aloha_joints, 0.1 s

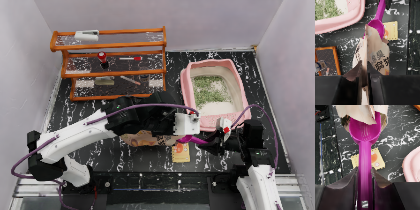R joints -3 28 18 -34 -72 -35, 133 -160 135, 27 93 -23, 95 -30 -10, 21. L joints -70 86 97 -60 -1 31, 141 -28 279, 25 -62 -75, -94 5 -35, 6. Camera -166 10 934, 51 1 -86, 0 -100 -1
[-1.219, 1.496, 1.698, -1.048, -0.016, 0.533, 0.07, -0.057, 0.484, 0.316, -0.601, -1.262, -0.614, 0.24]

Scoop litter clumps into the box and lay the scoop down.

[-1.217, 1.495, 1.688, -1.066, -0.001, 0.544, 0.00, -0.055, 0.485, 0.328, -0.609, -1.259, -0.605, 0.00]
